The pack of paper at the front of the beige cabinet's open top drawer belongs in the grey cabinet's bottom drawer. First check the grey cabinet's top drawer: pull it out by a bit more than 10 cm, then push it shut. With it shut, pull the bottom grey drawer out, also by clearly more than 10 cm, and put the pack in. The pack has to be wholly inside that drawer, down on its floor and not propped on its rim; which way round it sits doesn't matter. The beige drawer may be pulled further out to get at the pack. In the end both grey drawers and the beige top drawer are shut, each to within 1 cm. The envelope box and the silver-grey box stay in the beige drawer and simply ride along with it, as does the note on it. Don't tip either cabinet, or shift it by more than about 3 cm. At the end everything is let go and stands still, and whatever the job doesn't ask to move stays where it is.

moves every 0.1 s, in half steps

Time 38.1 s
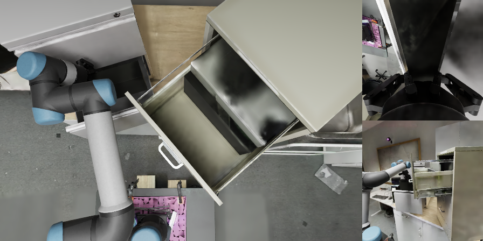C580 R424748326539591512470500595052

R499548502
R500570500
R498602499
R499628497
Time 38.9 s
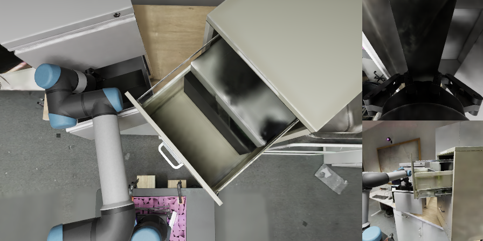C580 R424774326539591512470500595052

R499668497
R499668497
R499648497
R499630497
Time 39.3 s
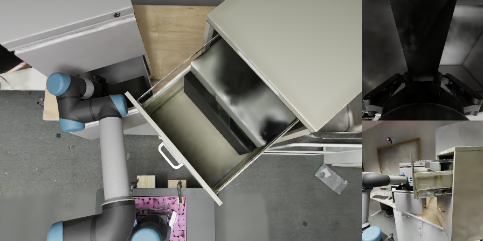C580 R424792326539591512470500595052

R499600497
R499578497
R499558497
R499546497
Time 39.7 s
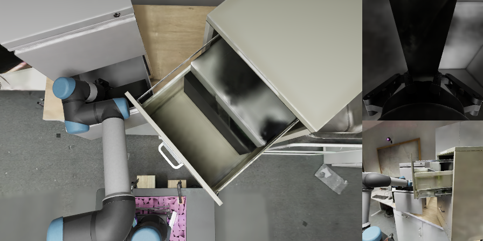C580 R424802326539591512470500595052

R499534497500500500533
R499524497500500500533
R499518497500500500533
R499514497498500499533
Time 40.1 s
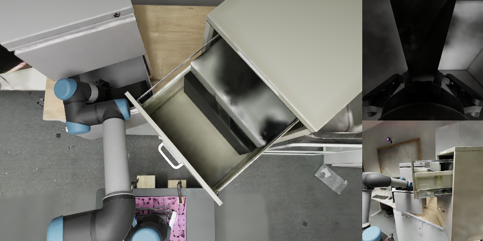C580 R424804326539591513470499595063

R499512497498500499529
R499510497498500499515
R499510497
R499508497
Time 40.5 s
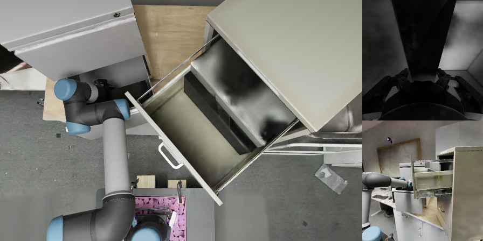C580 R424805326539591513470500595085

R499506497
hold
hold
hold
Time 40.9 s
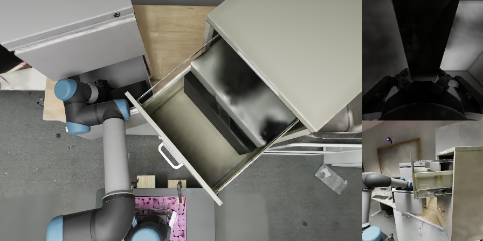C580 R424806326539591512470500595085

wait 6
R502488501
R502478501
R502446501
R501416503
R494376501506500502491
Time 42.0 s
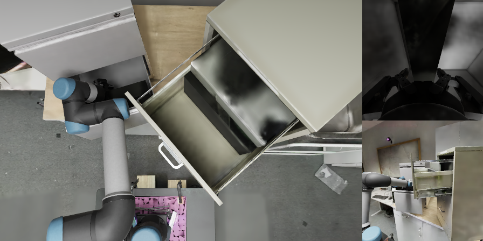C580 R424801326539591512470501595085

R487346499511498502491
R480322480519498507473
R472306461529496511473
R476310423538494522460
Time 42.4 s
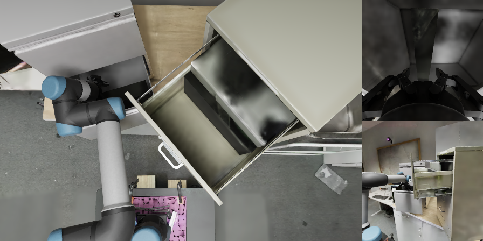C580 R422782324537591518469494595071

R481318391546494532462
R491354354554490546460
R499390329558486554460
R508446320561484560460
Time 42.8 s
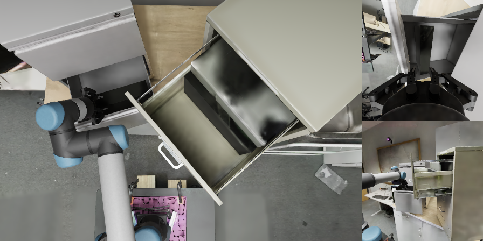C580 R421764308521590537469470590033

R509494318565482562462
R505548347563480561472
R498590376561478557481
R489610424553480548491
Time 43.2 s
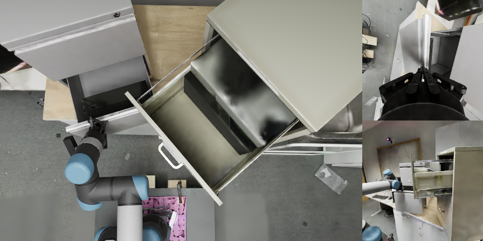C580 R422767290495580560475441577002

R483618463545480541500
R481596497534486529500
R478574519525488521500
R483546527516492512499
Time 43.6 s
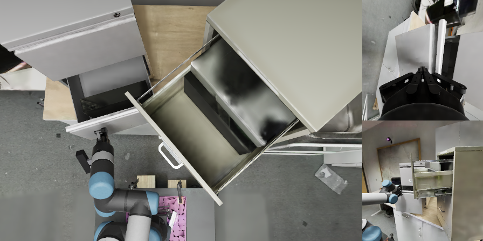C580 R419779288480568571479427565001

R485528531509496508499
R488514530504498505499
R490506531
R484502547
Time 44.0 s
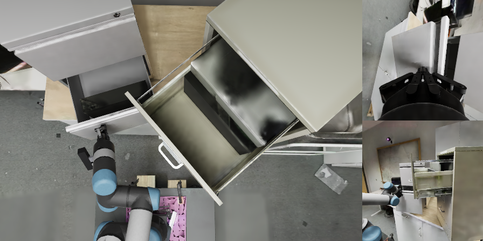C580 R418782291477566572480425563001

R479498563
R469498597
R460498626
R452498654
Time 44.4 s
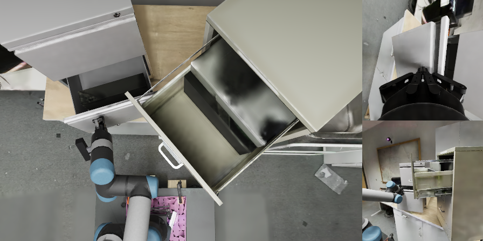C580 R415782301477566572480425563001

R446498674
R443498679
R443498679
R450496658
